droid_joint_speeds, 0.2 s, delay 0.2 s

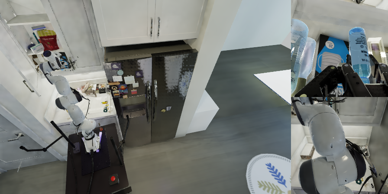R joints -18 -2 30 -78 -6 117 7, 656 121 626, 65 4 -76, -7 100 -1, 30. Camera -940 -346 1503, 65 -24 -72, -34 -94 0

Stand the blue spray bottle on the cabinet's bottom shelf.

[-0.02, -0.04, -0.03, -0.16, 0.07, 0.14, -0.04, 1.00]
